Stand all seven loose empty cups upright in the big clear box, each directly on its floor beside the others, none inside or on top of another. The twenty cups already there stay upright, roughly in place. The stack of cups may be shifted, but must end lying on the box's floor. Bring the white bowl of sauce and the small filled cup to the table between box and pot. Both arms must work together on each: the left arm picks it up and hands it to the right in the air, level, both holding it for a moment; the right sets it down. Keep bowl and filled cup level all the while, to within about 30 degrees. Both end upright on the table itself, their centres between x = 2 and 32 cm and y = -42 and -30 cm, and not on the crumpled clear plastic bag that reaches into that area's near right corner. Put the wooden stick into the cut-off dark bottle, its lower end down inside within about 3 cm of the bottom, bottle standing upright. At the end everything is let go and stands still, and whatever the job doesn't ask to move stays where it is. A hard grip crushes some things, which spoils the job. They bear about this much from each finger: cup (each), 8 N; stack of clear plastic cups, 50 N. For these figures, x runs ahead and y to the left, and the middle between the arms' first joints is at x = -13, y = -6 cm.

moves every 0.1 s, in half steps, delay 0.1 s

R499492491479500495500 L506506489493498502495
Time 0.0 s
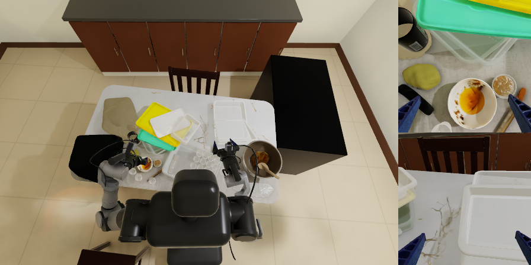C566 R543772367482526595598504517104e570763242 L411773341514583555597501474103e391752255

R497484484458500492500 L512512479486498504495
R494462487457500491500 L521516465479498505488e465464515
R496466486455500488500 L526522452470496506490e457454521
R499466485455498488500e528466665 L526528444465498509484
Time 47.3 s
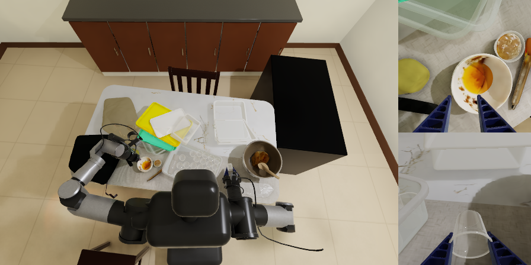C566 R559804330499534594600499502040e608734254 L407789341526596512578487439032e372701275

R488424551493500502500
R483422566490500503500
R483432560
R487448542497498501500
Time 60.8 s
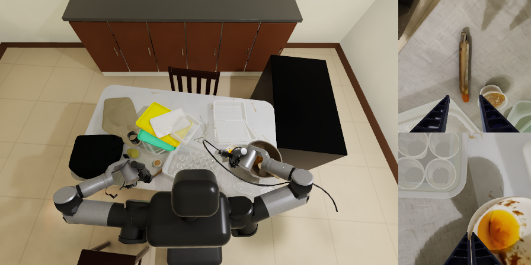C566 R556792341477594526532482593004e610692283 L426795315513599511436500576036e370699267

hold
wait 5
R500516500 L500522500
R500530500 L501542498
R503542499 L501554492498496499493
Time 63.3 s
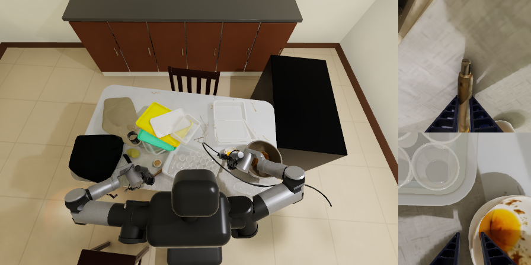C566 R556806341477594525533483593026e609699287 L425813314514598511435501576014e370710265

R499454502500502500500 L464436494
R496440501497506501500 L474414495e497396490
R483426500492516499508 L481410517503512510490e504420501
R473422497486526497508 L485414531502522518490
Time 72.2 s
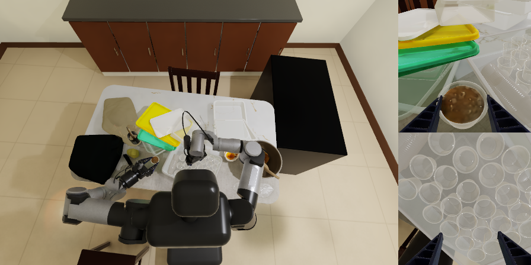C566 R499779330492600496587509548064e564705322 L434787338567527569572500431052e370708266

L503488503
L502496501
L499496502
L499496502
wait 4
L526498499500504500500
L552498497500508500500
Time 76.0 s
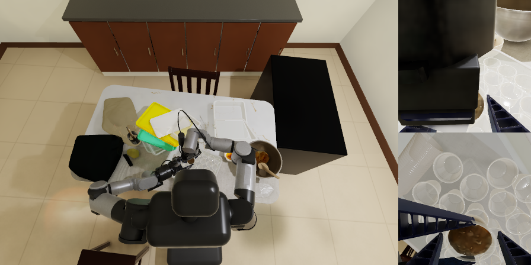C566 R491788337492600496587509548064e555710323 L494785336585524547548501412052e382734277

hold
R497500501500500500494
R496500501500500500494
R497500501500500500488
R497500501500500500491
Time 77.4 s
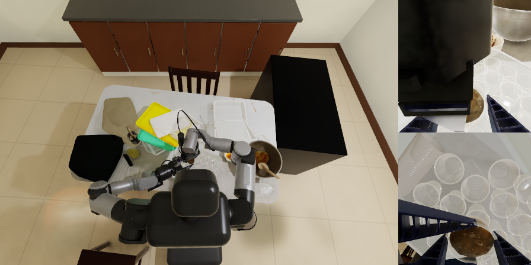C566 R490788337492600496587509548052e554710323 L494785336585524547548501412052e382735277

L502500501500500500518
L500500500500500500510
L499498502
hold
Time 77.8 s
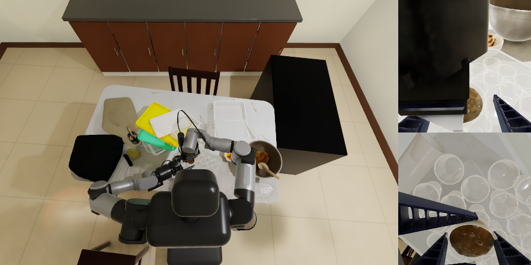C566 R490788337492600496587509548052e554710323 L494785336585524547548500412069e382734277

hold
hold
R514500507 L487498493
R529500514 L475494487
R542502513 L457490478
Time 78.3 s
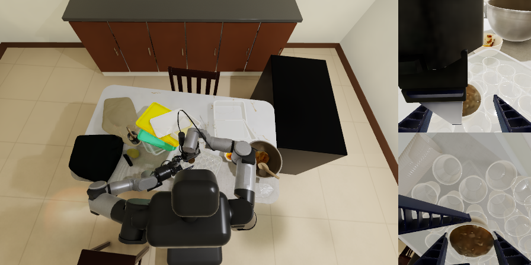C566 R493788338492600496587509548052e557710323 L492785335585524547548501412069e380731276

R545502505 L445486470
R563500489500504500500 L433484461
R580500473500506500500 L426482457
R589502464497506501500 L422484455
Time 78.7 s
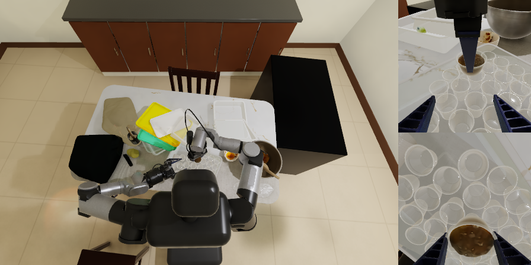C566 R506788337492600496588509546052e569709320 L478781327585524547548501412069e374718273

R592502461497506501500 L422484455
R595502459500508500500e592502450 L422486455
R591502458500508500500e588500442 L422486457
R594502457497506501500 L427490461
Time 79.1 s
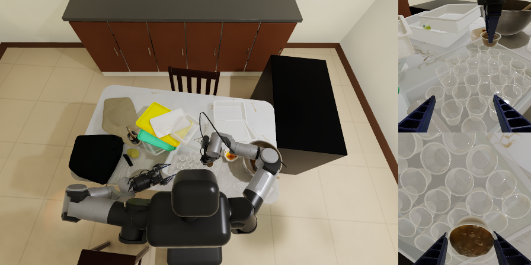C566 R526788329491600497591509541052e588707310 L462777318585524547548501412069e370703268

R595502459497506501500 L432492465
R594504461498508499500 L450494474
R592508461500508500500 L464498483
R579522469 L482500491
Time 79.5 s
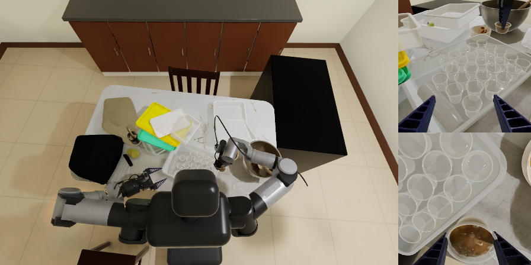C566 R546788322490599497593510537052e602703297 L451775312585524547548501412069e369696264

R566532477 L492502497
R550538486
R539540493
R523524495
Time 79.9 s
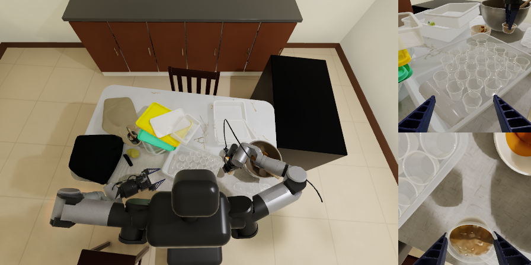C566 R556796320490599497592510537052e608700289 L450775312585524547548501412069e369695263

R510506497
hold
hold
R503524499
R503546499
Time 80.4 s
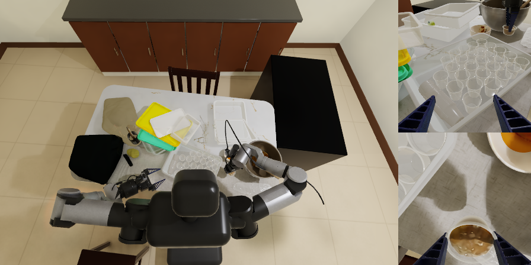C566 R557798320490599498593510536052e608702288 L450775312585524547548501412069e369695263

R500558494
R501560496
R502550494
R502536494
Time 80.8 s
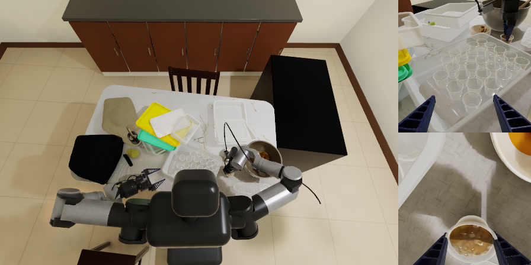C566 R557809319490599497593510536052e607708290 L450775312585524547548501412069e369695263

R501518496498502499511
R501506496498502499511
R501502498500500500506
hold
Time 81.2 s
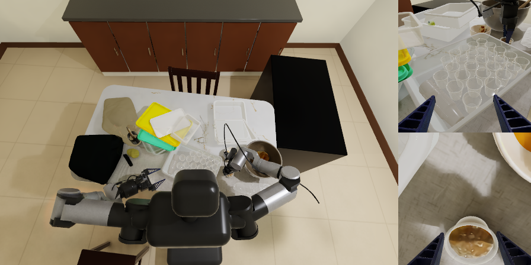C566 R557811320490599497593510535062e607709290 L450775312585524547548501412069e369695263

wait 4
R500478500
R497456501
R488422517500500500506
R479400524500500500506
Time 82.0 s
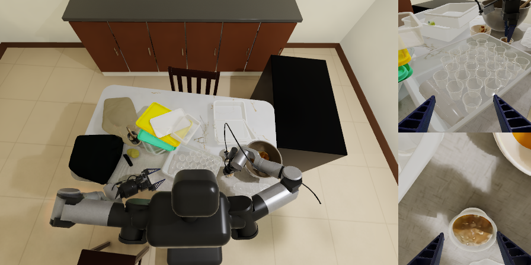C566 R556803319491599495593511535064e607705290 L450775312585524547548501412069e369695263

R472392537504500501505
R468396535e490478518
R474418531e490488518
R479442524
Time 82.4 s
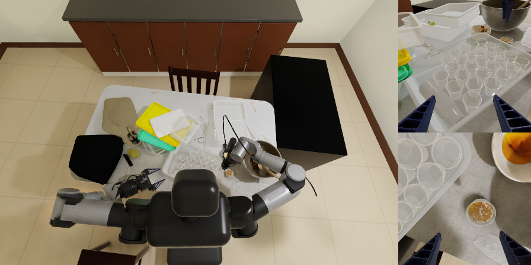C566 R551783325490599496593511535069e606700292 L450775312585524547548501412069e369695263

R492470512
R495490507
hold
hold
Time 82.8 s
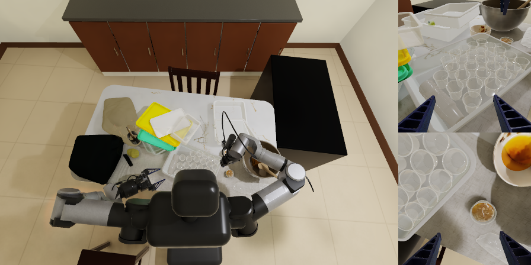C566 R550779326490599496593511535069e605699294 L450775312585524547548501412069e369695263

hold
hold
hold
hold
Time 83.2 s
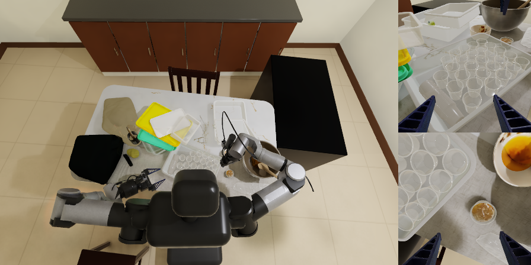C566 R550779326490599496593511535069e605699294 L450775312585524547548501412069e369695263

hold
hold
hold
hold
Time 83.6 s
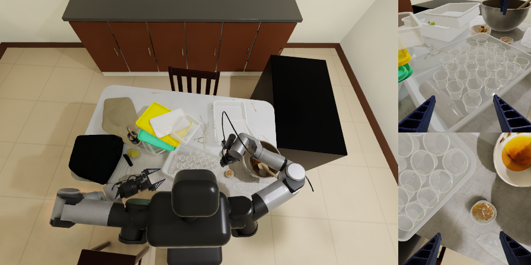C566 R550779326490599496593511535069e605699294 L450775312585524547548501412069e369695263

hold
hold
hold
hold
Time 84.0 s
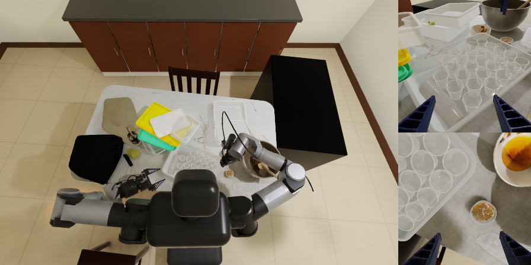C566 R550779326490599496593511535069e605699294 L450775312585524547548501412069e369695263

done
